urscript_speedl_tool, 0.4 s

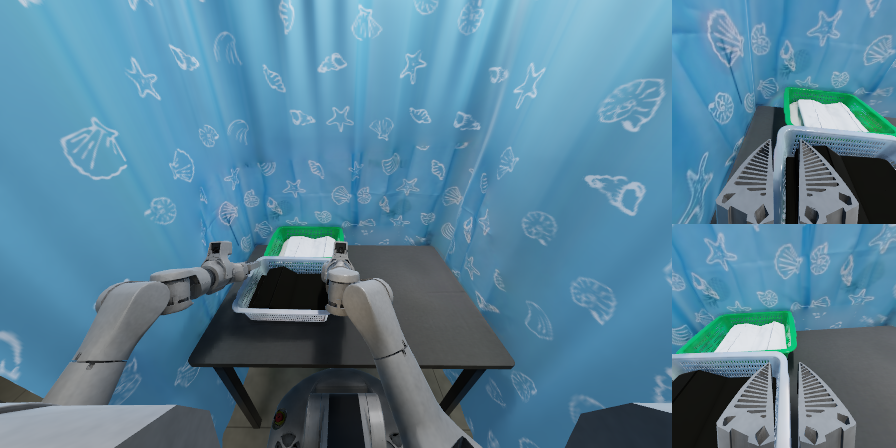R 1 508 562, -4 55 84, 100 7 0, 45. L -324 509 564, 7 55 83, 99 -11 -1, 45. Base. Camera 656, 0 51 86, 100 0 0

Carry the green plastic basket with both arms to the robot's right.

speedl(in_tool([0.022, -0.007, 0.041, 0.04, -0.02, 0.02]), a=5) # right
rq_move(158) # right
speedl(in_tool([0.028, 0.004, 0.042, 0.00, 0.00, 0.00]), a=5) # left
rq_move(155) # left
set_base([0.000, 0.000, 0.000])
